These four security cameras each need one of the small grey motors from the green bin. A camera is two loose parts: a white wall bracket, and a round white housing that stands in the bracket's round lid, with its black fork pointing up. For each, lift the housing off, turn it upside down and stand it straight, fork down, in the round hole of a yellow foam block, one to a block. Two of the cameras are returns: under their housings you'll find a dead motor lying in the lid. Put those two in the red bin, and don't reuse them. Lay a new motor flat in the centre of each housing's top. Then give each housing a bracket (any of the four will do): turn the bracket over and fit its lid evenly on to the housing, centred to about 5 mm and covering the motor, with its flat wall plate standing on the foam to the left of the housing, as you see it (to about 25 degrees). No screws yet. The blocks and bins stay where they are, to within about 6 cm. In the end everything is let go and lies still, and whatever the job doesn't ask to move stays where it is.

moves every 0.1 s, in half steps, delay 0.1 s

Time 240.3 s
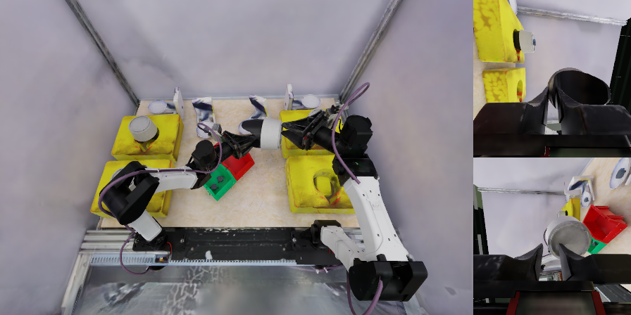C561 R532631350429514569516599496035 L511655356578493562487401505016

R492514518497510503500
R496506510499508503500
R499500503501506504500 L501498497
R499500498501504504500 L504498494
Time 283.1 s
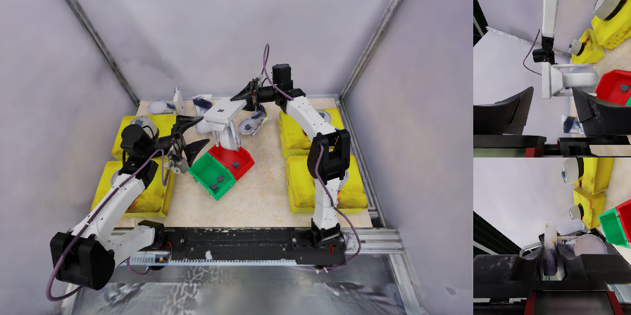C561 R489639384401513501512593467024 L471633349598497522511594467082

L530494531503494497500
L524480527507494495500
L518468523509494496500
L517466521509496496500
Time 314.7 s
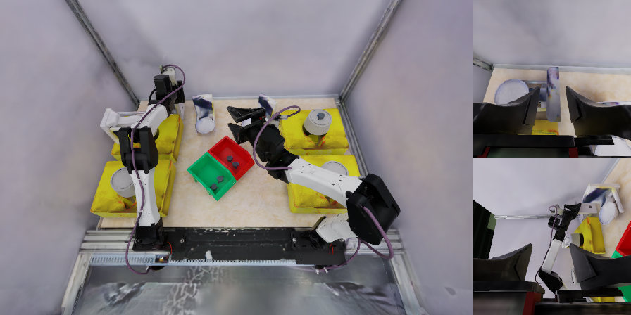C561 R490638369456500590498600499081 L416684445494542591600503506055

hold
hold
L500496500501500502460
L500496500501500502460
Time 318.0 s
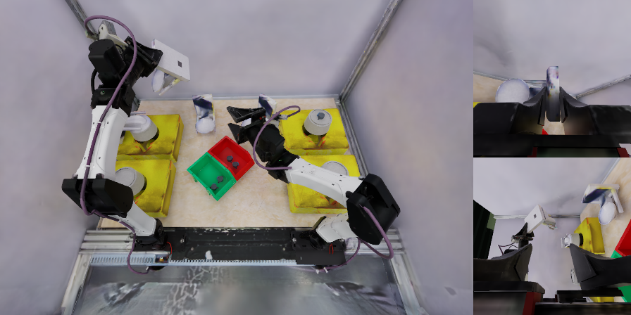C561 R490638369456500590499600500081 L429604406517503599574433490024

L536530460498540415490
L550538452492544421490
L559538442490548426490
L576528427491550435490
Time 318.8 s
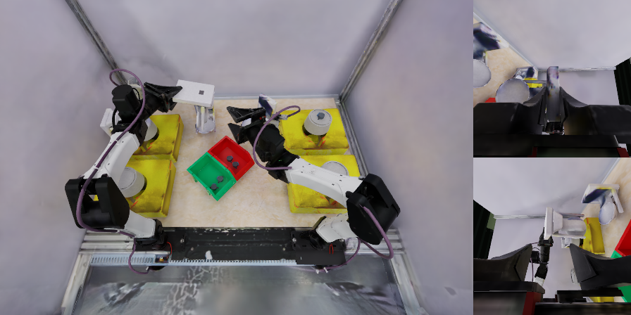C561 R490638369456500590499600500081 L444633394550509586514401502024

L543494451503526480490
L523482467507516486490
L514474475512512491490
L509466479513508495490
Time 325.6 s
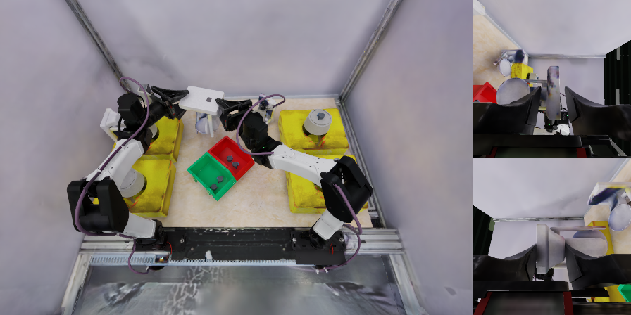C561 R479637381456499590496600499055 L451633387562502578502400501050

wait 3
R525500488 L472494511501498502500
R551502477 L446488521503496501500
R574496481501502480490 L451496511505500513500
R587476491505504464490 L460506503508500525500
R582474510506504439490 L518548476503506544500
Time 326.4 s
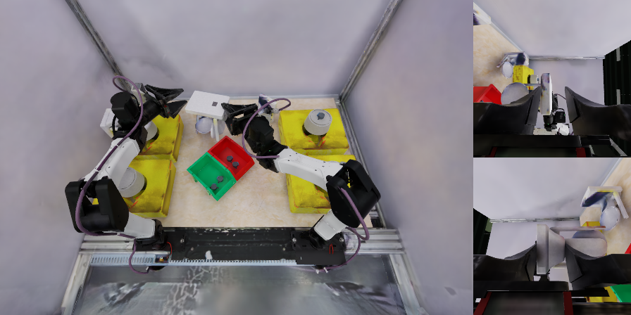C561 R486640379458502591501600498055 L445631388560502580505400499050

R569488516503502421490 L565588453494512556500
R559510519496498409490 L590600430494516567490
R561522519491494402490 L587608420497516572490
R572538514485492398490 L565624420494516578493
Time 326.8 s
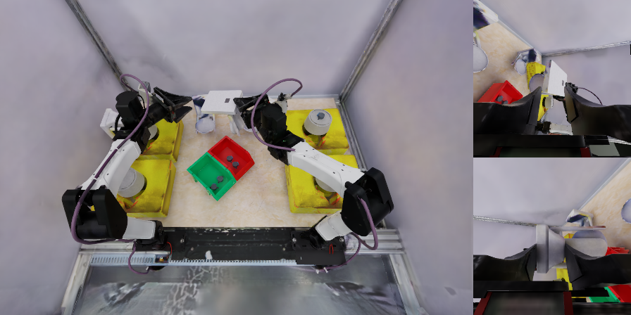C561 R498639383464514592533594499055 L454636381564514575528404494044

R582548510480490396490 L547636423493514580500
R594548503476488396490 L535642421492518583500
R601548499472486397490 L529644415493522585500
R615546491468486399490 L517638413494528587500
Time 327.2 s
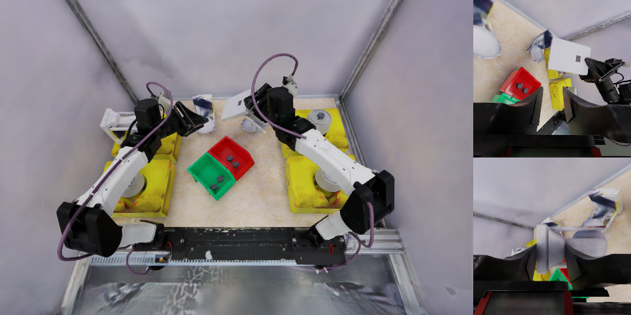C561 R510641387474533591572570495055 L465649368563535570559420487040

R627540484466486397490 L510634412496532588500
R628532475464484405490 L503638417494538588500
R630526470463482407490 L498644419493542591500
R611540464465484423490 L494642425493546591500
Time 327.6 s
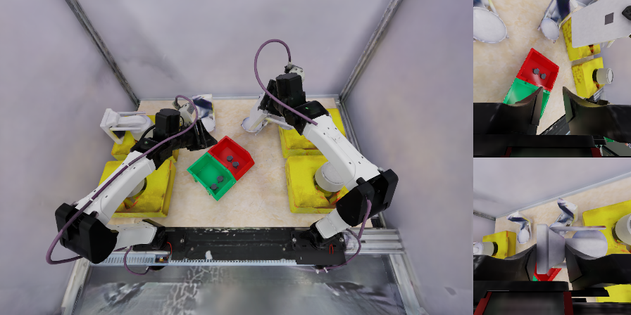C561 R527644387488552584594532493055 L470663356557556560581448472040

R595552462464486437490 L491642428495550590500
R560556467472490457490 L494640442497550585500
R537546479483494473490 L495632455503550577500
R521532487490496485490 L497624467502540559500
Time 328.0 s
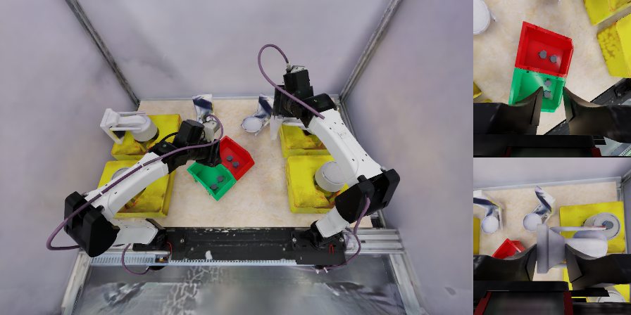C561 R539649384498564577600506497055 L474678346546575548584480449040

R515526490491500488490 L498616473503530544500
R512508493497500493490 L496590484501518525500
R513502495498502494490 L500566496503510514500
R513502495 L499542503503504507500
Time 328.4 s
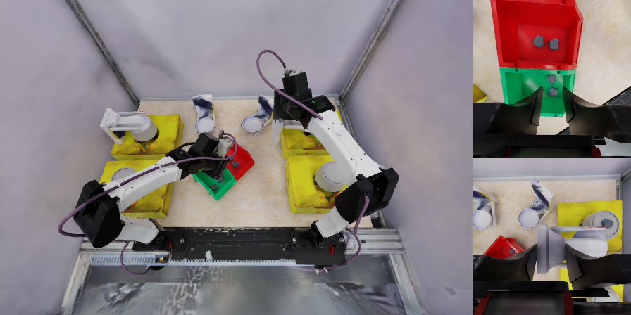C561 R540652383499566575600502499055 L474692341538582542577497436040

R511502496 L501532502
R511502496 L499530498498500505500
R510502494 L498530494494500507500
R509502494 L494532491494500507500
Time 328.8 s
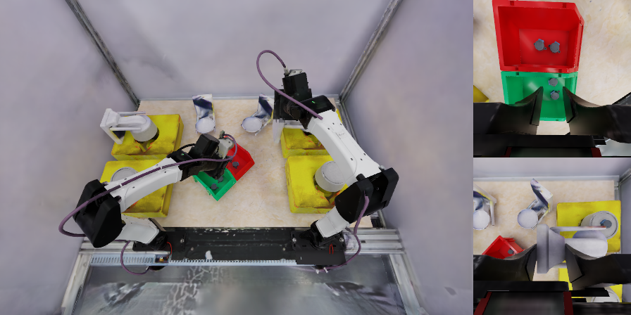C561 R540652383500566575600501499055 L475692343539580545576499435040

R506502493 L494532490492500507500
R502502495 L494530490494500507500
L497518493496500506500
L499508496
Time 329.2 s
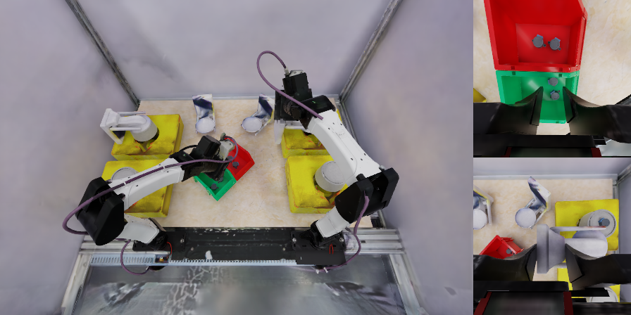C561 R541652383502567575600500498055 L474696342537583543576499435040

hold
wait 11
R506500509501498502490 L500516500
R512504519500496504490 L502534499
R531496539504496505490 L502550499
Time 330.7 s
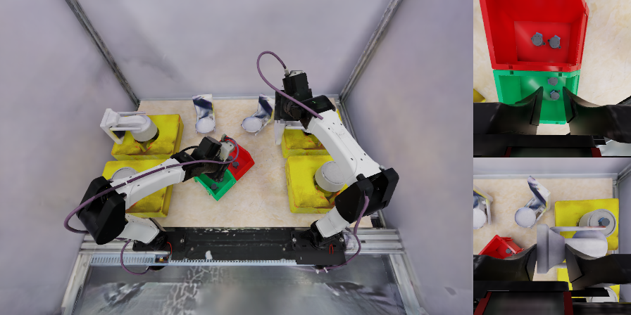C561 R542653383502567574600500498055 L474697342536583542576500435040

R545486558510496504490 L501560497
R534484558510494504490 L503546501
R533484567512492504490 L507534506
R531486572512490504490 L509528507504502494500
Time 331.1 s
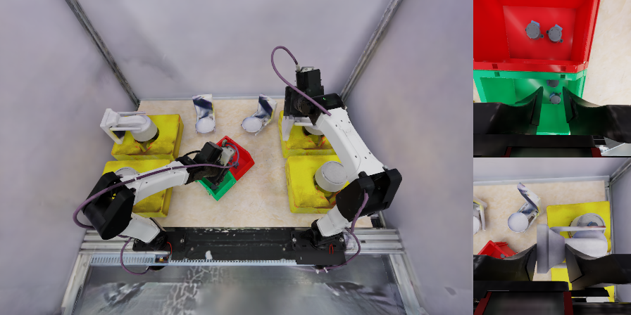C561 R551652387503566575600500495055 L473705341534585540576500435040

R524488566512490504490 L507526506504502494500
R525492563512492504490 L505526502
R519494557512490504490 L505522502
R507492549510490504490 L505514502
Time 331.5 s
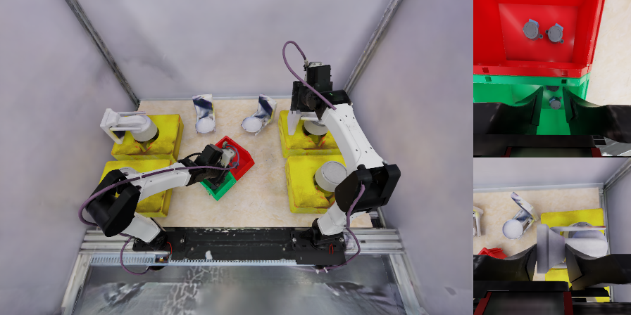C561 R558652393503564577600501495055 L474708341535584541576500435040

R500504537505490502490 L503510501
R492512523503492503490 L500508500
R488514518501492502490 L500506500
R488518518501494504490 L499506498
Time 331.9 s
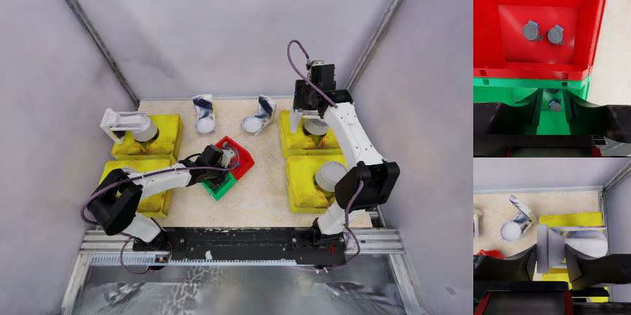C561 R560652396502563578600501497055 L474709342536583542576500435040

R489524515501494502490 L499506498
R490524513501494504490 L499506498
R489522511503494503490
R490514508505494502490
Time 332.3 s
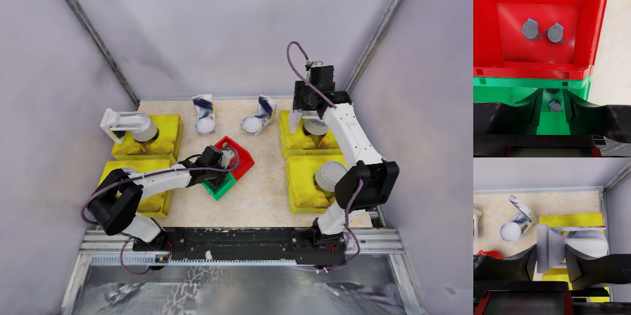C561 R559654396502563578600501497055 L474710341536583542576500435040

R490508508508494503490
R494504511505496502490
R496500512505496502490
R497500514504498500490
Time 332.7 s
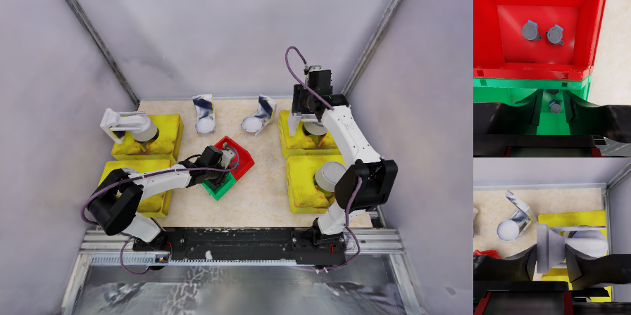C561 R559658396502564577600501497055 L474710342537583542576500435040

R497502514
R497502514
R496502512
R496504512
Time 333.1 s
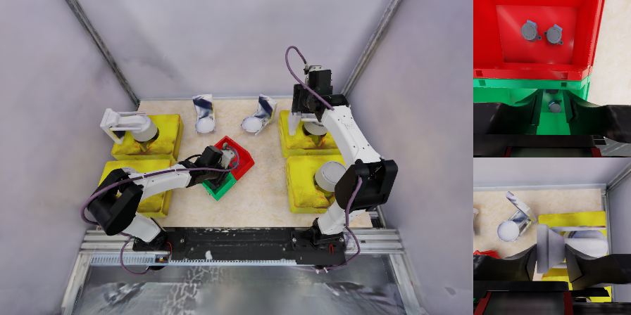C561 R559658396502563577600501497055 L474710341537583542575500434040

R496504512
R496504512
R496504510
R497508508
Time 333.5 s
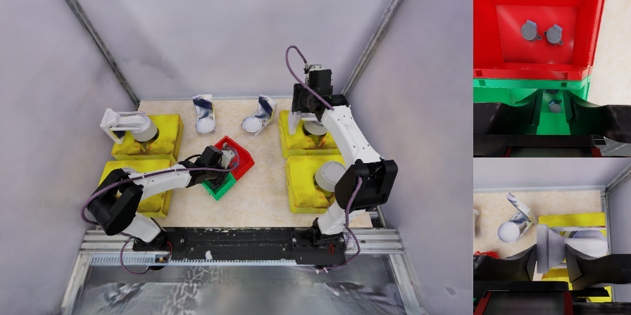C561 R559657397502562578600501497055 L474710341537583542575500434040

R498510505
R499512503
R498512501
R498512501
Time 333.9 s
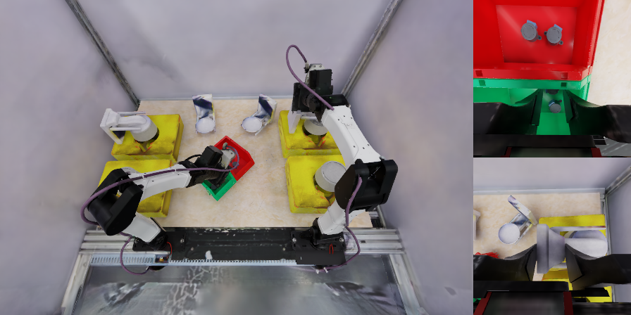C561 R559657398501561579600501498055 L474710341537583542575500434040

R499508498
hold
hold
hold
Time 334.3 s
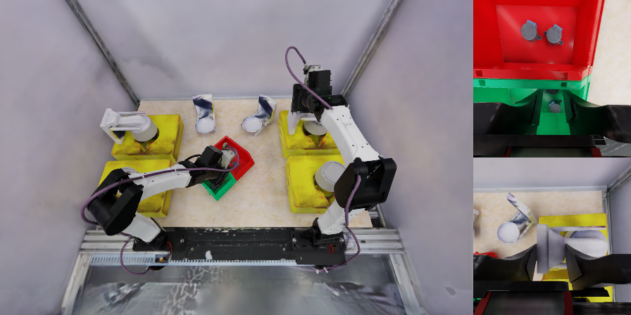C561 R559658398501562578600501498055 L474710341537583542575500434040

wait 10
R497498499
R495496498
R495496498
R495496498
R495498498
R495498498
R495498498
R496498500
R497498499
hold
R500504500
R499510503497502499490
R497516503496502500490
R497516503
R498522505
R496526506493500499490
R497528508493500499490
R497528508493502499490
R497526508494502500490
R496524506
R496520506
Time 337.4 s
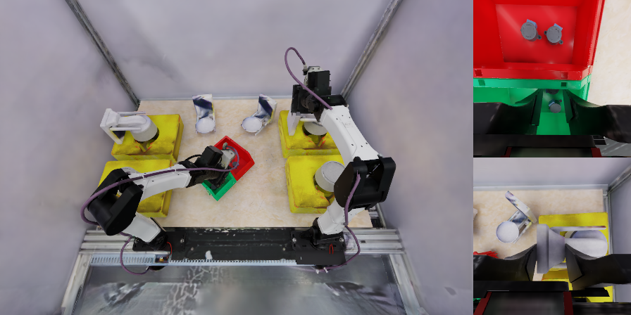C561 R559659398501563577600501498055 L474710341537583542575500434040

R496520506
R496518506
R498512505
hold
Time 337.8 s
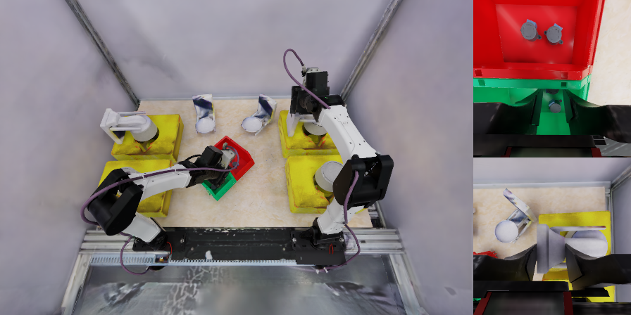C561 R559662398501565576600501498055 L474710341537583542575500434040

R501496502
R500494500
R500494500
R500494500
R500494500
R500494500
R500494500
R500494500
R500494500
R500494500
R500496500
R500494500
R500496500
R500496500
R500496500
R500496500
R500496500
R500496500502500499519
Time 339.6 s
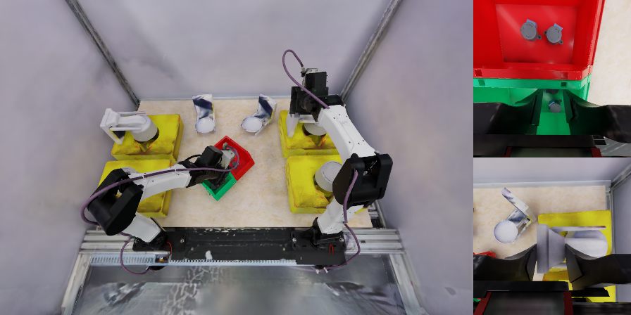C561 R559663398502565576600501497055 L474710341537583542575500434040

R500496500502500499519
R500496500502500499518
R500496500
R500496500
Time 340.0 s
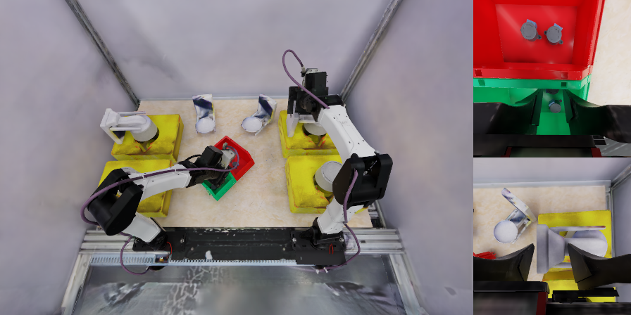C561 R559663398502565576600500497073 L474710341537583542575500434040

R500496500
hold
hold
hold
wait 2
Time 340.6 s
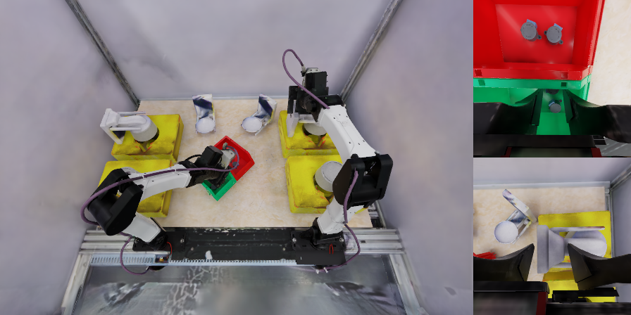C561 R559662399502565576600500497073 L474710341537583542575500434040

hold
R500504500
R500504500
R500504500
R500504500
hold
R500504500
hold
hold
R500504500
R500504500
R500504500
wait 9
R501468491507500501500 L502500499500500500460
R503434481514500503500 L502500499500500500460
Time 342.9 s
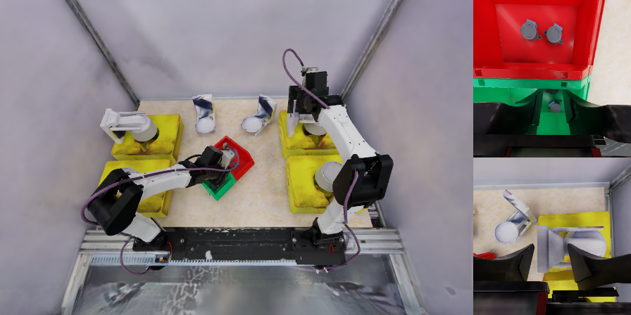C561 R559662399502564577600500497073 L474710341537583542575500434035

R498382484525500503496 L500500500500500500472
R492334486532502504500 L500498500500498500472
R454350499525504503500 L501470504504498499472
R421394508511504500500 L504440505505500496490
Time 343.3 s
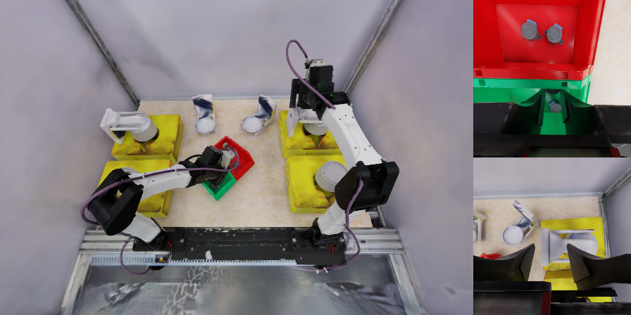C561 R557647398501556583600502497070 L474710341537583542575500434029

R382476511492502497500 L501422502505498496490
R364546522477502492500 L503406501506500493490
R370610526467508487500 L501382502508500493490
R384632527466512485500 L493372494506498493490
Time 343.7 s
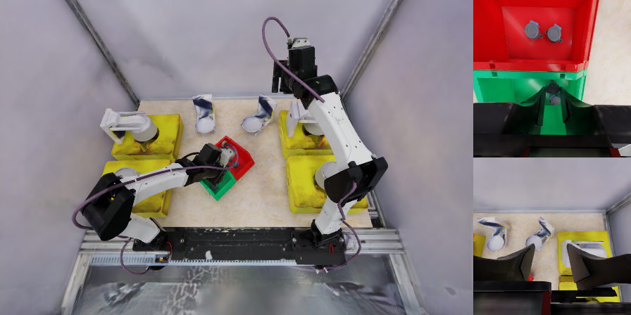C561 R536635402498551586600502502070 L473704340536583541575500434029

R410638529473520485500 L466356485502496495490
R431636536480526487500 L442346478500494494490
R463636553491540488500 L408352470496490495490
R484636569499548492500 L385364464495488498490
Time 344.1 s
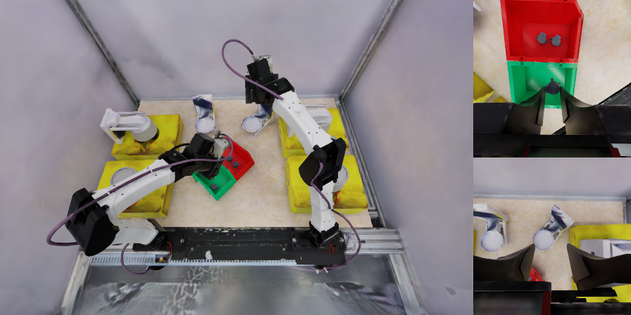C561 R517656407505562578600495498070 L469684340537581545577499437029

R529626579507558495500 L369388453491488499490
R565610586514564499500 L363406443487488501490
R580584576520560501500 L363422443487488501490
R585560567522554502500 L366430444487488501490
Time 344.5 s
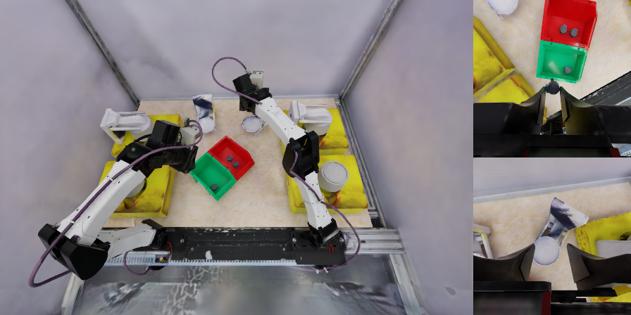C561 R517679417524563574597491477070 L448667337532582548585497447029

R572542551520542503500 L373448458487488499490
R548538535516530502500 L379462471485490495490
R528534517509520501500 L383472482491490493490
R519538505501512497500 L385476492497492493490
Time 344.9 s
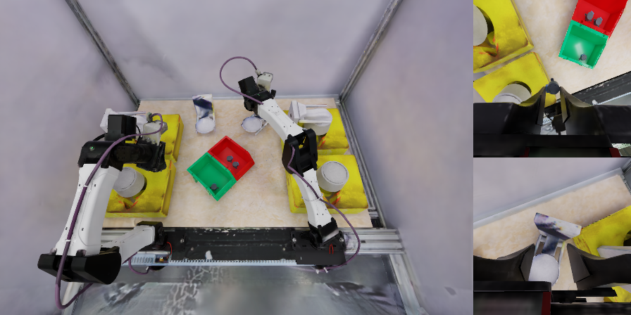C561 R524683424535556575591497459070 L424660333523585547593495463029

R518538502498510494500 L386474494504494494490
R519538499495508493500 L385470497511496496490
R518538497495506493500 L388470489515496500490
R518536497493506494500 L393474480519494503490
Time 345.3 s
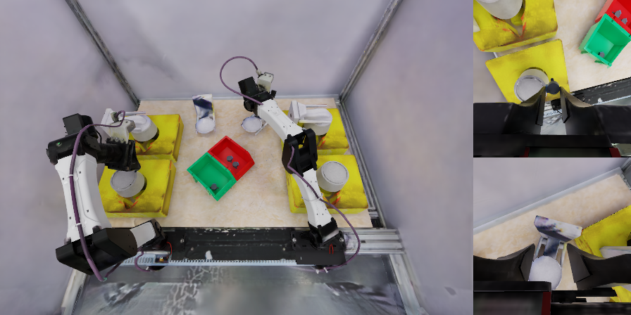C561 R525683425537555575590499457070 L401659332517586548597493478029

R516532496493506494500 L421496475517500506490
R514520499496504495500 L446514478517502510490
R512506497 L480528493513510506490
R510494498 L500538504509510501490
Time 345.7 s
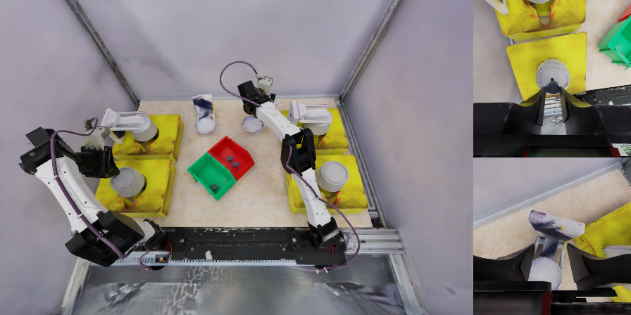C561 R525688424539556573589496455070 L386661326510585552599497486029

R508492499 L503514514511510500490
R506492498 L502500516513508501490
R501492497 L503488514513506501490
R499492496 L506488510513504499490
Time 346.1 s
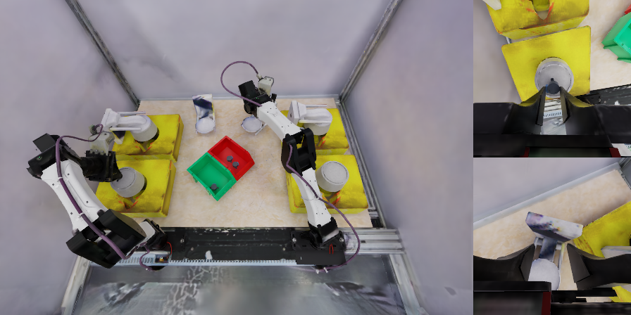C561 R527688425540556573589495454070 L385666326511585551598498483029

R499492496 L509490507510504498490
R499492498 L509490507510504498490
R497492499 L509490505508504499490
R497492499 L506492504506502498490
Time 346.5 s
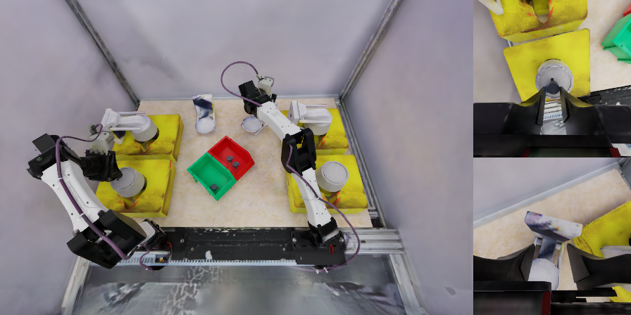C561 R527689424540556572589494455070 L386665327512584554598498481029

R497490499 L503496503
R497490499
R497490499
R498490501
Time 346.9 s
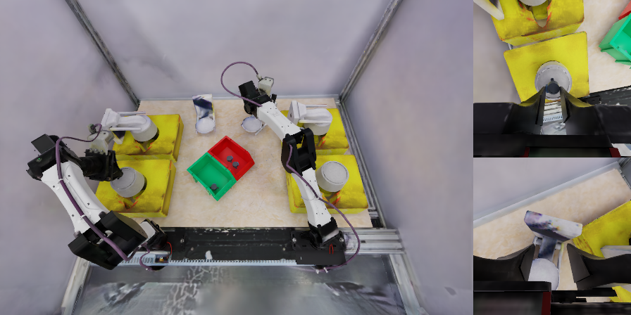C561 R527689424541556572589494455070 L386664328513582555598498480029

R498490501
R498490501
R498490501
R498490501
R498494501
hold
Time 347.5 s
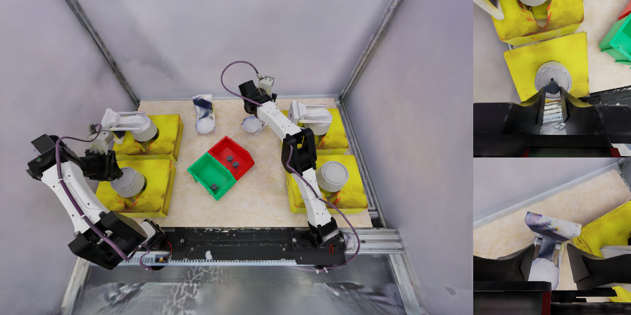C561 R527688424540556573589495454070 L386664328513582555598498480029

hold
hold
hold
hold
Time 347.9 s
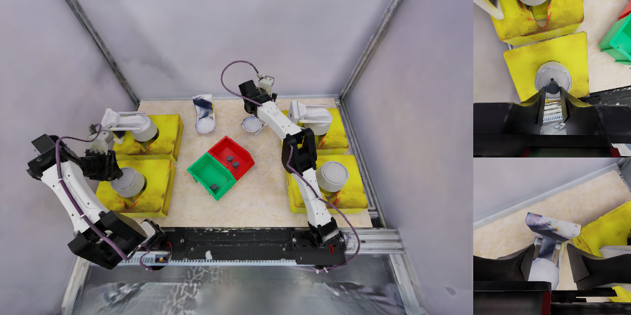C561 R527688424540556573589495454070 L386664328513582555598498480029

hold
R494512500501500504500 L499500496500500504490
R487522501502500506500 L498502494501500508490
R487538501502500506500 L499508492501500508490
R489544504503500507500 L499514492501500508490
R492532507505500507500 L499516492500500506490
R491528510506500509500 L498520494500500506490
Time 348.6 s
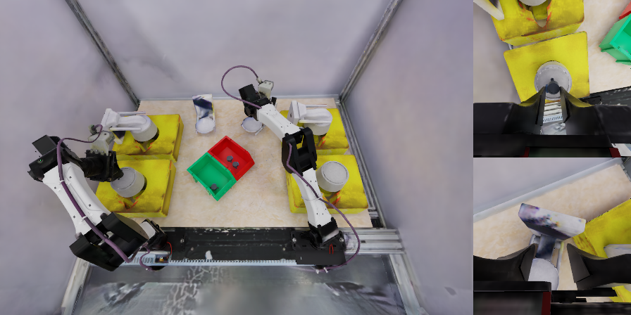C561 R527694423541557571589493455070 L387665327512582556598499480029

R490522513507500508500 L494520496500500506490
R489524511507500508500 L494520496500500506490
R490524508505500507500 L495514498500500506490
R490522508505500507500 L495512498500498506490
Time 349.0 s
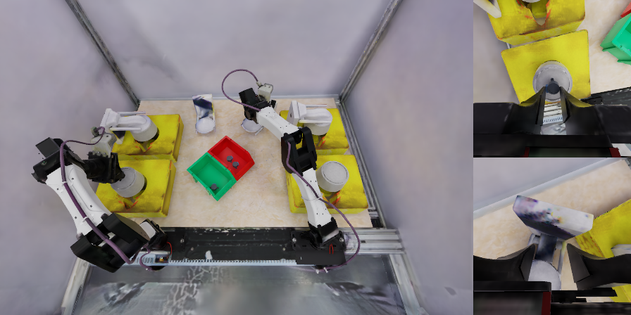C561 R527698423541556572589494455069 L387667327512582556598499480029

R491520510505500507500 L494512496
R492524507503500507500 L496514495
R491522506502500506500 L498518494496500501490
R491518506 L498520494493500499490
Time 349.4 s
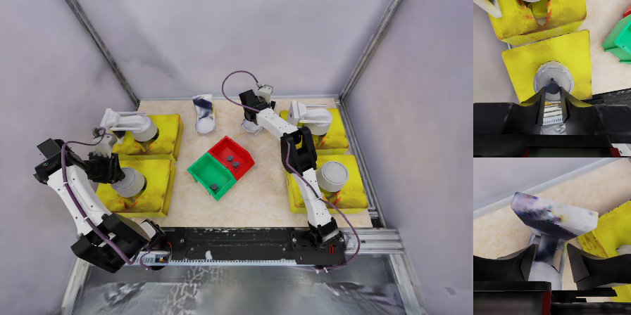C561 R527699424540556573589495454069 L387668327512582556598499480029

R491516504 L498518494493500499490
R493518503 L498518494493500499490
R494518502 L500514494
R494518502 L500512494
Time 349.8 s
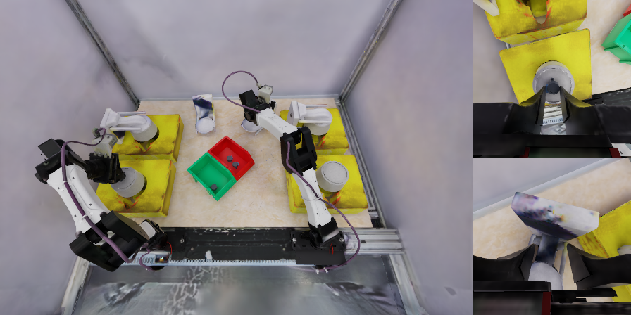C561 R527699424540555573589496454069 L386669328513582555598498480029

R494516502 L500512494
R494514502 L500510494
R496512501 L500510494
R498512501 L500508494
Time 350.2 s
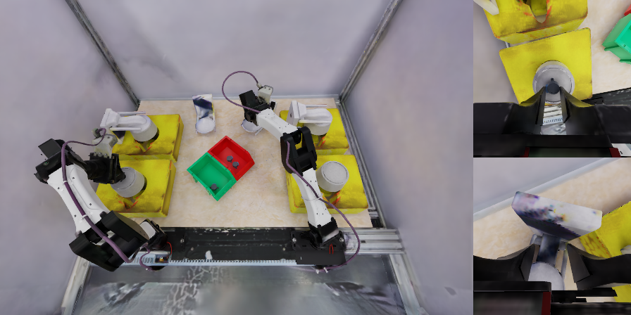C561 R526699425539555574589498454069 L386669327513583555598498481029

R499512498 L500506496
R499512498
R501512497
R502512499
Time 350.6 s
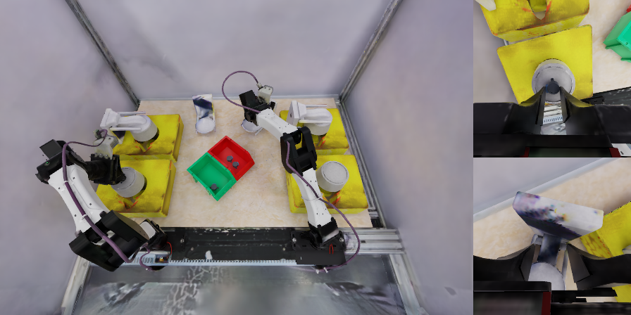C561 R526700425539555574589499454069 L386671327512584553598498481029

R502512499
R501512497
R499510498
R500508500
R502506499
hold
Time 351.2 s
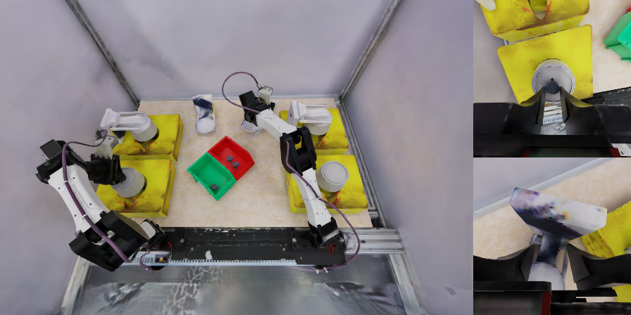C561 R526701424539556573589498454069 L386671326512584553598498481029

hold
R500496500
R500496500
R500496500
R500496500
R500496500
R500496500
R501496502500500500460 L500500500500500500516
R500496500500500500460 L500500500500500500516
